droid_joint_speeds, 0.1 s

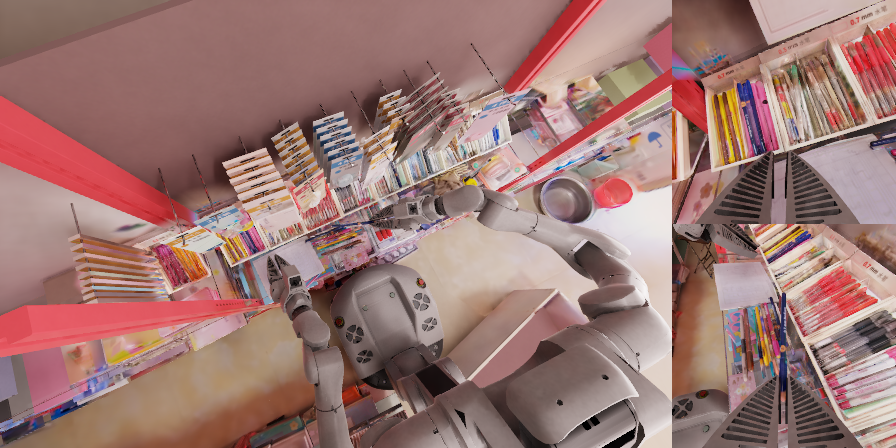R joints -46 -50 -28 -131 11 -49 41, 423 -13 317, 28 62 -73, 95 -29 12, 7. L joints 90 25 -8 -144 -9 53 9, 444 343 322, 80 14 -59, -9 -93 -35, 14. Camera 251 209 1310, 21 -10 -97, -41 -91 0

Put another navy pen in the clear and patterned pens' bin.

[-1.29, 0.26, 0.96, -0.21, 0.20, 0.51, -0.80, 1.00, -0.11, 0.81, -0.17, -0.17, -0.26, 0.39, -0.81, 0.88]
